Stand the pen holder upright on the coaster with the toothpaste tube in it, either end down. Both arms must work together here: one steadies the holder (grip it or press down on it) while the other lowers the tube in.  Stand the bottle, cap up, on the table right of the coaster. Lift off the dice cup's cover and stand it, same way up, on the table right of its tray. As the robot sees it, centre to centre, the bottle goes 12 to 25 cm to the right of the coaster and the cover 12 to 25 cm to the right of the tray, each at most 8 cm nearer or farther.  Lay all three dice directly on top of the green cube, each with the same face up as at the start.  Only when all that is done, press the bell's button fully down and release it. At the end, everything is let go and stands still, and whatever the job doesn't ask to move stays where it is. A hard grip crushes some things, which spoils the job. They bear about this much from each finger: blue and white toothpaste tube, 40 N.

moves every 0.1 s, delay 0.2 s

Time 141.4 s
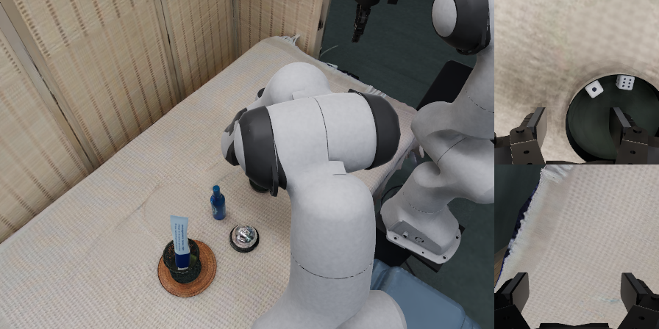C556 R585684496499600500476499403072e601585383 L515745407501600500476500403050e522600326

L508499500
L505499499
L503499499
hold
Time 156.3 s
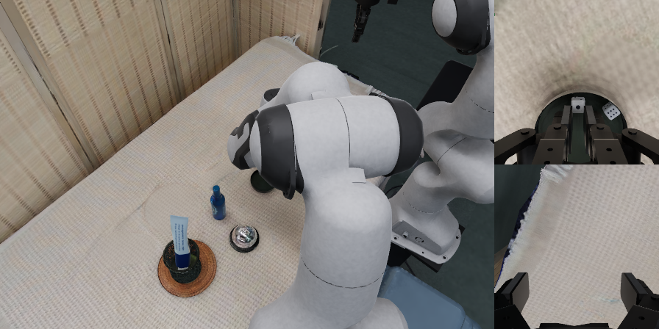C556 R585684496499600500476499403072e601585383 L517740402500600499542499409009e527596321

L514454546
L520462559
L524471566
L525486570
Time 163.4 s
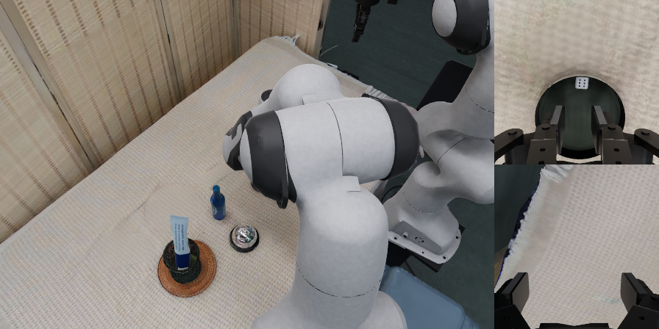C556 R585684496499600500476499403072e601585383 L515740399499600500461499408023e524595318

L499502499500503499500
L499502499500503499500
L499502499
L499502499
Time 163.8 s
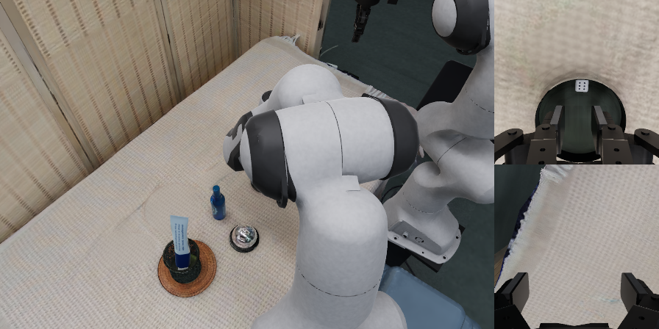C556 R585684496499600500476499403072e601585383 L516740399499600500460499408023e524595319

L499502499
L499502499
L499502499
hold
hold
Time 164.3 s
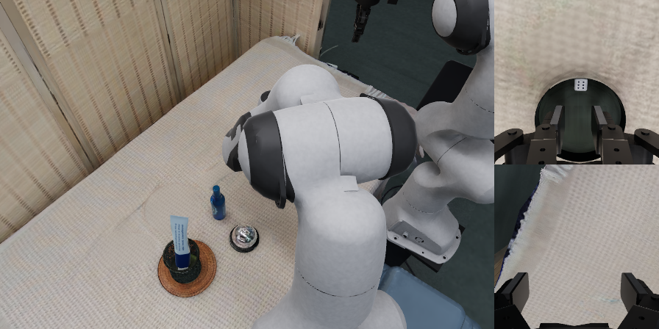C556 R585684496499600500476499403072e601585383 L515740398500600500458500409023e523595318

hold
hold
hold
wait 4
L499498501
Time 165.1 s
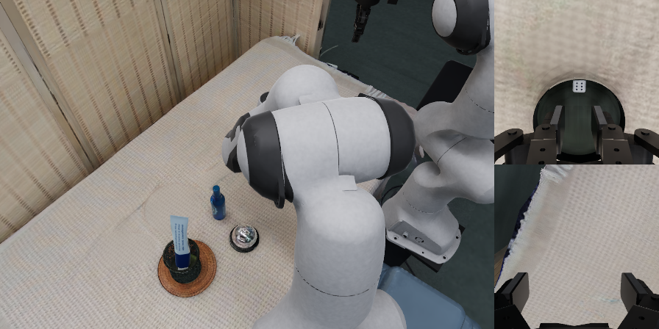C556 R585684496499600500476499403072e601585383 L515740398500600500457500409023e523595319

L499497501500501500500
L499500501
L499503501
L499501500
L499499500
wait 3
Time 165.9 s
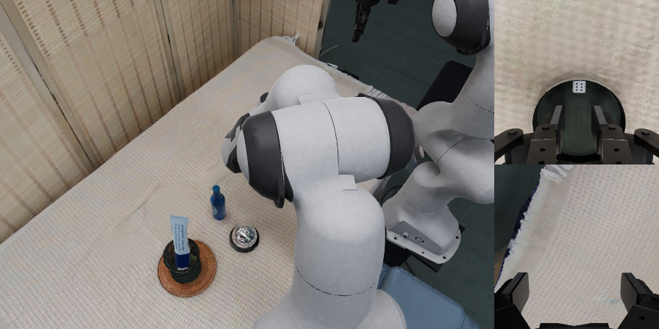C556 R585684496499600500476499403072e601585383 L515741398500600500457500410023e523595319

hold
hold
hold
hold
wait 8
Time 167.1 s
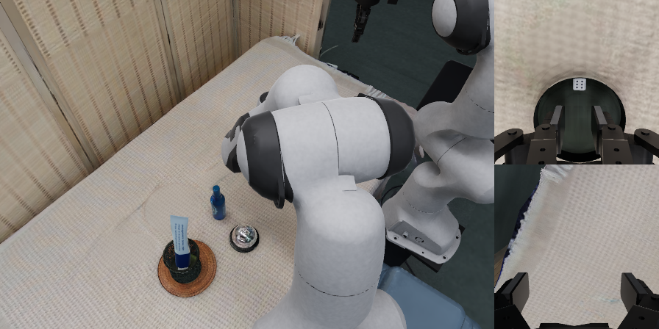C556 R585684496499600500476499403072e601585383 L515740399500600500457500410023e523595319

hold
L501506499
L500512500
L500515500
L500517500
L502513500
L503508500
L504506500
L506505500
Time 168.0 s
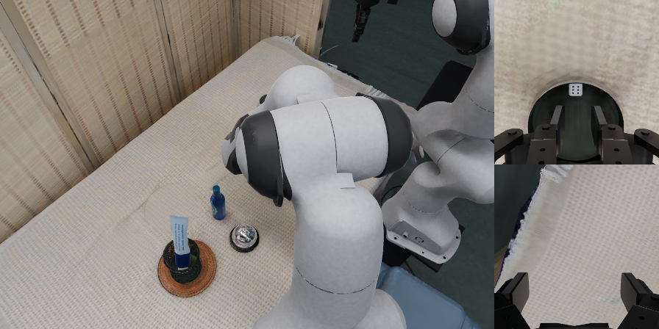C556 R585684496499600500476499403072e601585383 L515742397500600499457499410023e522596320

L507505499
L508505498
L507505498
L506504499
L505504499
L504504499
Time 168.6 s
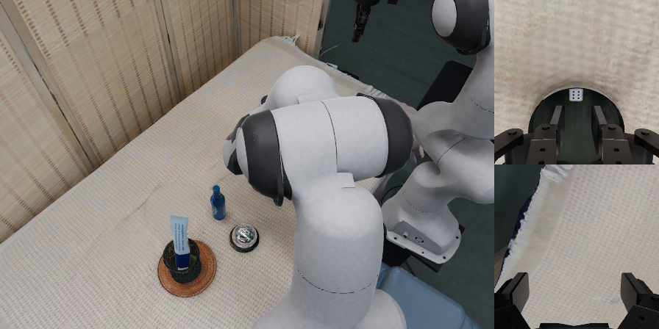C556 R585684496499600500476499403072e601585383 L516743397501600498456499410023e523596320

L504504499
L504504499
L504504499
L503503500
L501502500
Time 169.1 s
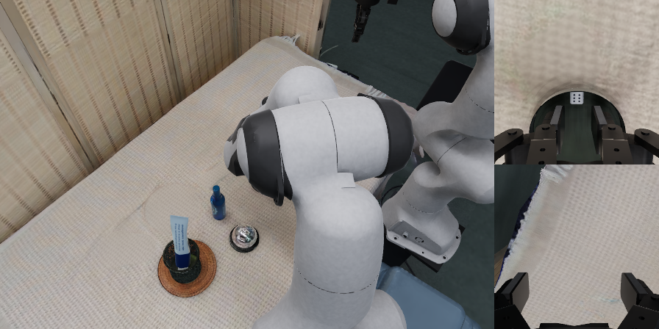C556 R585684496499600500476499403072e601585383 L517743397501600499456500410023e523596320

hold
L497501501
L497501501
L497501501
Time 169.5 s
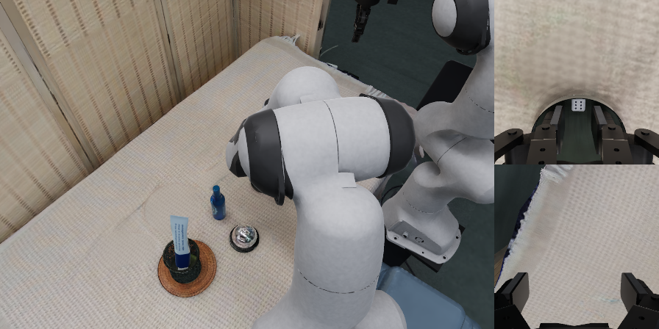C556 R585684496499600500476499403072e601585383 L518743397500600500457500410023e523596320

L498501501
hold
hold
hold
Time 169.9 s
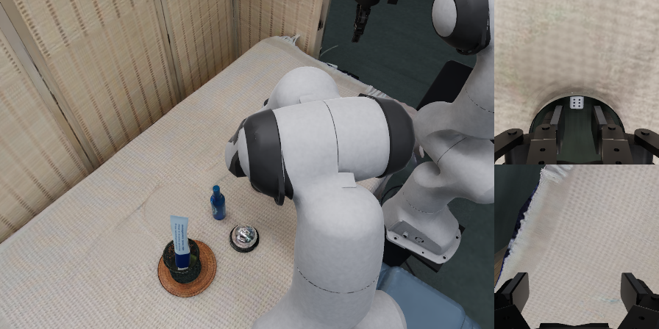C556 R585684496499600500476499403072e601585383 L518744397500600500457500410023e523596320

hold
hold
L501500501
L502500500
L503500500
L504500499
L503500499
L502500499
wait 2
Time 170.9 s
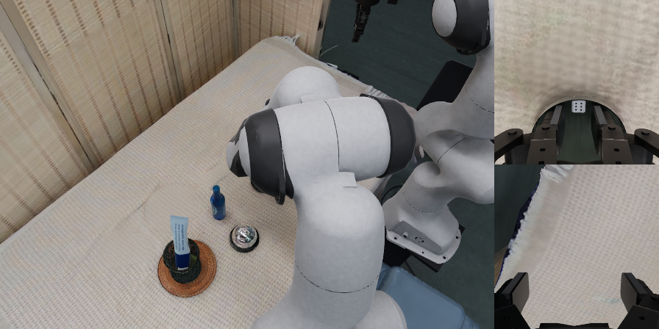C556 R585684496499600500476499403072e601585383 L519744397500600500457500410023e523596320

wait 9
L500500499500500500478
L500499499500500500478
L500499499500500500481
L500499500500500500490
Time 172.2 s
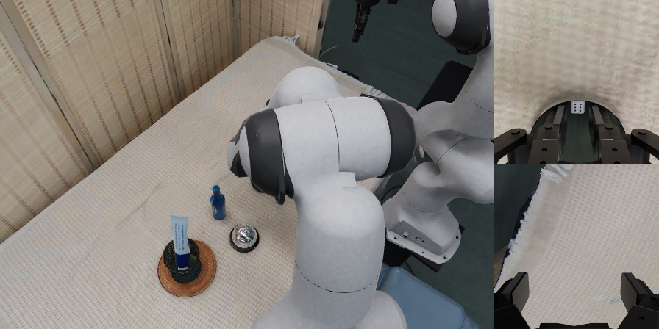C556 R585684496499600500476499403072e601585383 L519744396500600500457500410010e523596320

L500499500500500500491
L500499500500500500491
L500499500500500500491
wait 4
L498493500
L497487500
L496478500
L495470500
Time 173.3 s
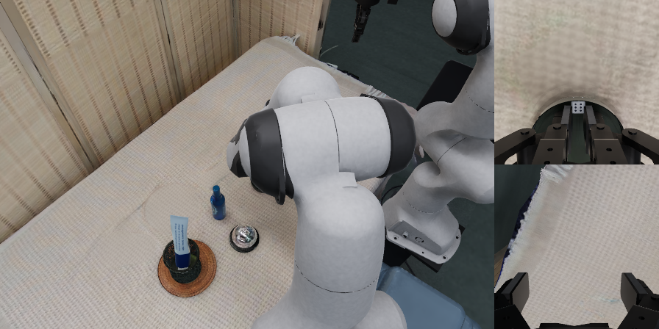C556 R585684496499600500476499403072e601585383 L519743397500600500457500410009e524595319

L499465509499490500491
L504463519499479499491
L510467533498466499491
L516473543498458498491
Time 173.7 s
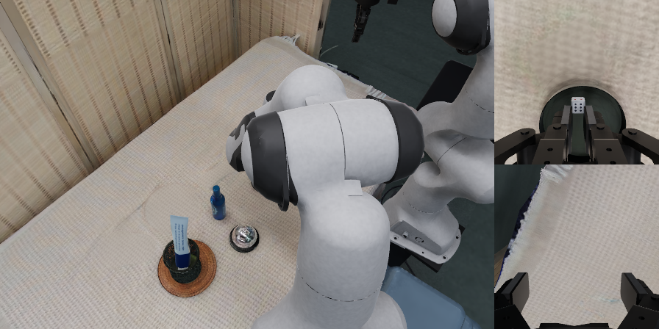C556 R585684496499600500476499403072e601585383 L518736399499600502464501407009e525593316

L520479550498454498491
L521485553498452497491
L520491555497452497491
L518494556497451497491
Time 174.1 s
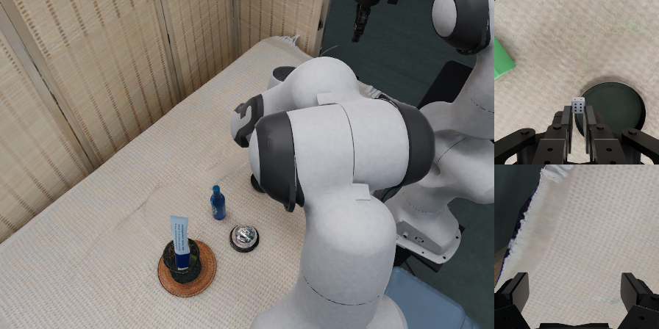C556 R585684496499600500476499403072e601585383 L522726411498600503506503400009e527594317

L515504549497459497491
L513512542497467497491
L509518528497479497491
L506520517497488497491
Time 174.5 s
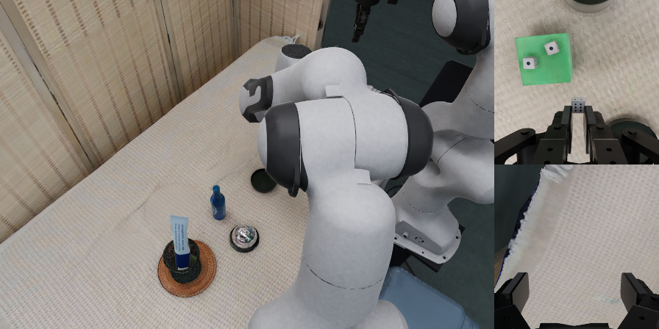C556 R585684496499600500476499403072e601585383 L526724425498600503547504412009e530598323

L504513508497494497491
L503505504497497497491
L503499504498498497491
L504498504498498497491
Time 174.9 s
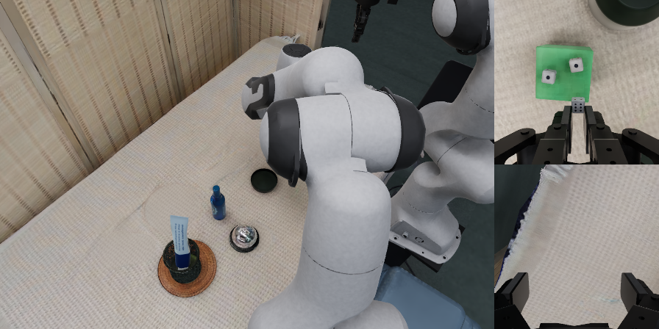C556 R585684496499600500476499403072e601585383 L527728428498600501555502417009e530601328

L505498503498499497491
L505499502498499497491
L505500502498499498491
L505500502498499498491
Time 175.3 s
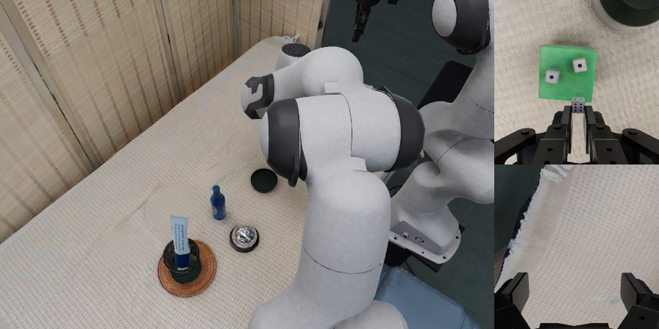C556 R585684496499600500476499403072e601585383 L527728428498600502556503417009e530601328

L504500502
L503501502
L501502502
L500502501
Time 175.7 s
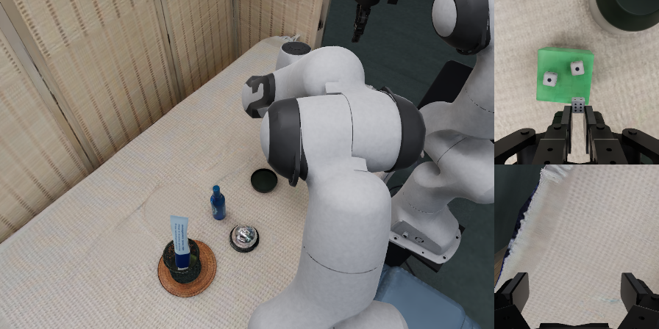C556 R585684496499600500476499403072e601585383 L528727428499600500557501418009e531601328

L499502501
hold
hold
hold
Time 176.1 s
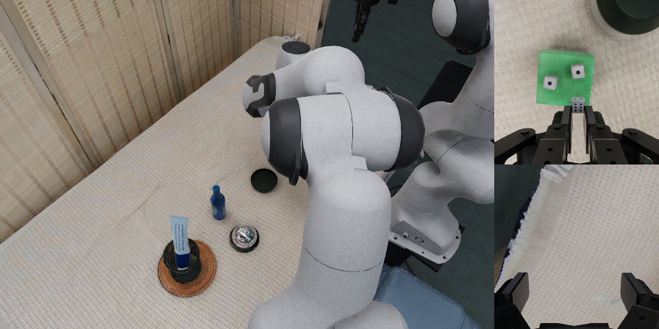C556 R585684496499600500476499403072e601585383 L528728429499600500557500418009e531602329

hold
hold
L500503500
L500508501
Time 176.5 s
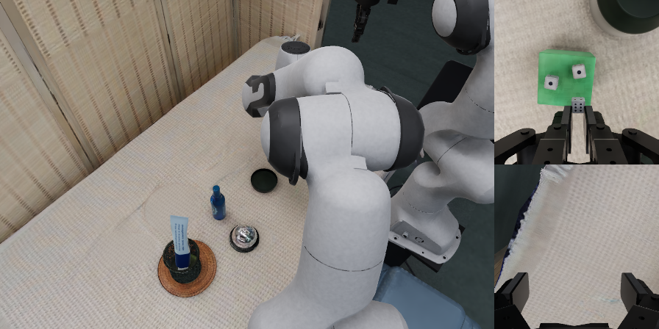C556 R585684496499600500476499403072e601585383 L528728429499600500556500417009e531602329

L500511501
L500513502
L500512503
L500511504
L500506504
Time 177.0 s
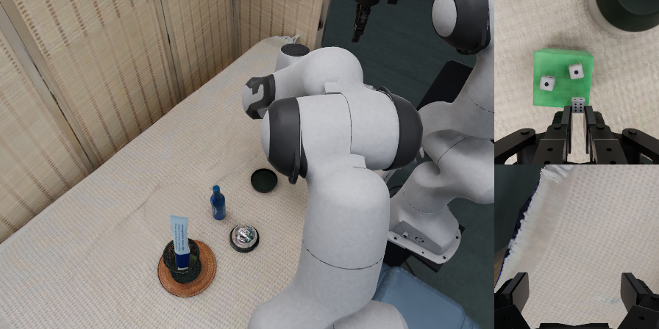C556 R585684496499600500476499403072e601585383 L528731428499600498556499417009e531603330

L500502504
L500500504
L500499504
L500500503
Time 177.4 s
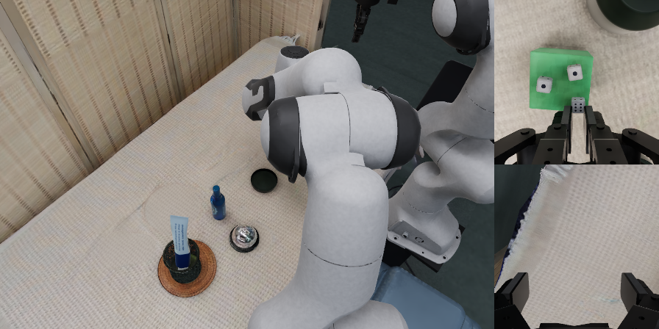C556 R585684496499600500476499403072e601585383 L528732428499600498556498417009e531604331

L500500503
L500500503
L500500503
L500500502
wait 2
L500502498
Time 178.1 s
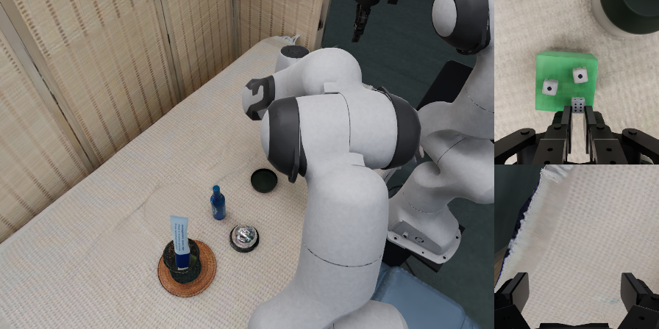C556 R585684496499600500476499403072e601585383 L528732429499600500556500417009e531604331

L500501497
L500501498
hold
hold
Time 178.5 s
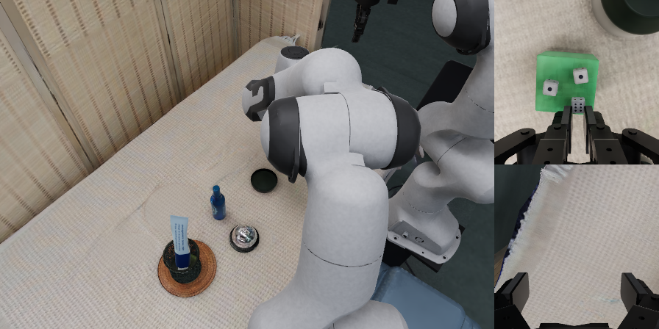C556 R585684496499600500476499403072e601585383 L528732429499600500556500417009e531604331

hold
hold
L500499500500500499514
L500499500500500499514
L500499500500500500514
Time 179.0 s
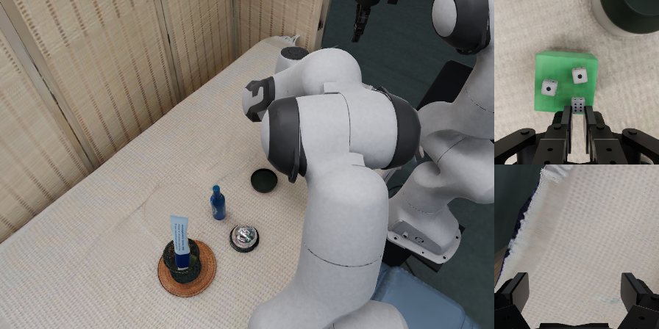C556 R585684496499600500476499403072e601585383 L528732429500600500556500417009e531604331

L500499500500500500505
hold
hold
hold
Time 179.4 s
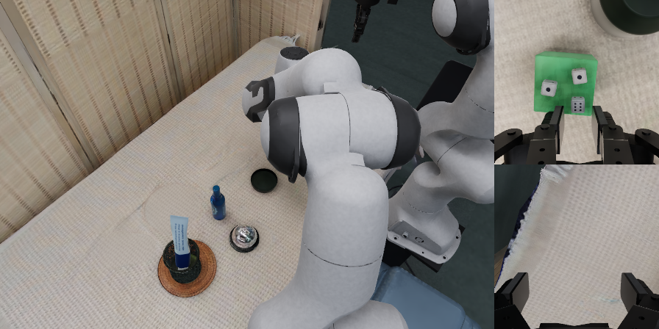C556 R585684496499600500476499403072e601585383 L528732429500600500556500417023e531603330

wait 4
L499494499
L499489498
L499479498
L499470497
L498470491
L497473485
L496481483
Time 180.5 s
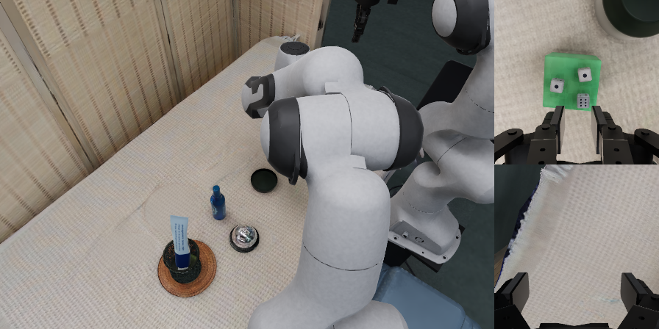C556 R585684496499600500476499403072e601585383 L528726430500600502557502418023e531601328

L496489482497501500500
L497495484497501500500
L498498487497501500500
L499500490
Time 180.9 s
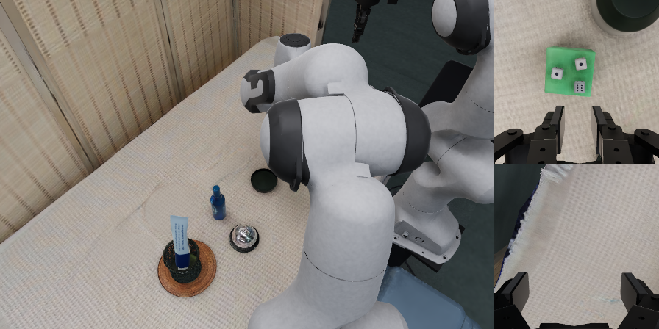C556 R585684496499600500476499403072e601585383 L527721428500600502557502418023e530598324

L500500492
L500499493
L500499493
L500499494
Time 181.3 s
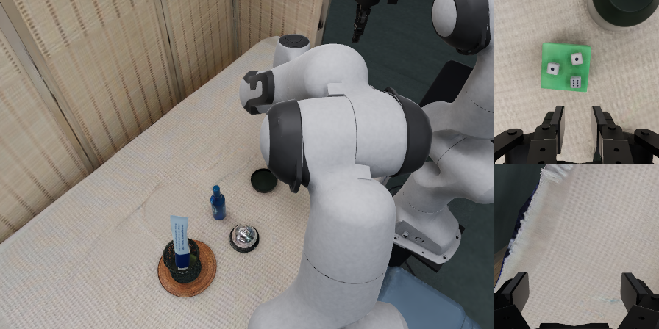C556 R585684496499600500476499403072e601585383 L527721427500600501556501417023e530598324

L500499496
L500499498
hold
hold
